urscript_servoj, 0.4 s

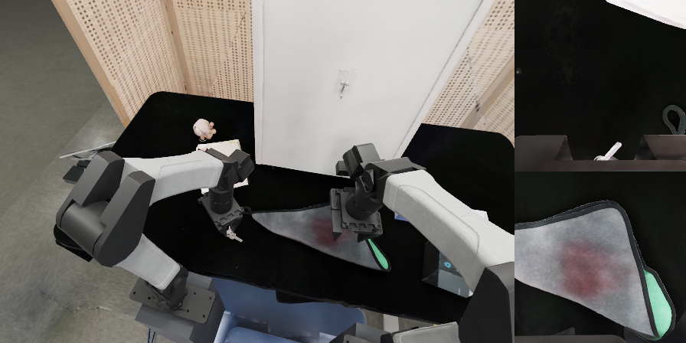R joints 28 85 63 -56 0 14, 221 -123 102, 18 9 -98, 23 -97 -5, 55. L joints -18 84 46 -52 -8 -67, 187 173 35, 3 14 -99, 76 -64 -6, 18. Camera -114 -3 725, 59 18 -78, 28 -96 -1
servoj([0.4834, 1.4898, 1.1004, -0.9803, 0.0034, 0.2514]) # right
rq_move(65) # right
servoj([-0.3078, 1.4613, 0.7977, -0.9160, -0.1394, -1.1770]) # left
rq_move(193) # left

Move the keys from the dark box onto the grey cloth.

servoj([0.5511, 1.4757, 1.1251, -1.0258, 0.0099, 0.1263]) # right
rq_move(42) # right
servoj([-0.4451, 1.4312, 0.7752, -0.9082, -0.1293, -1.3711]) # left
rq_move(255) # left
